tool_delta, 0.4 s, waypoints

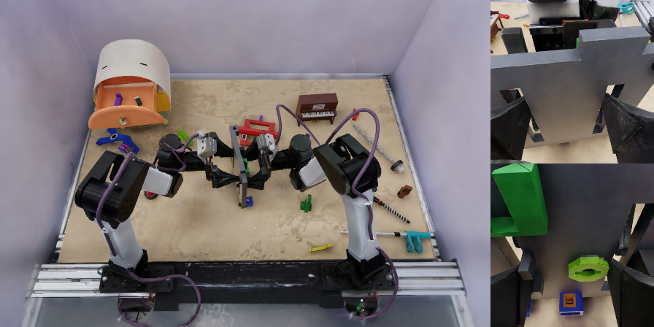R -15 880 461, -99 -2 -17, -17 1 99, 76. L -22 837 461, 100 3 8, 8 -3 -100, 77. Camera 966, 0 87 49, 100 0 0

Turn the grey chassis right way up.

R500500500500500500458 L497500500500500500512
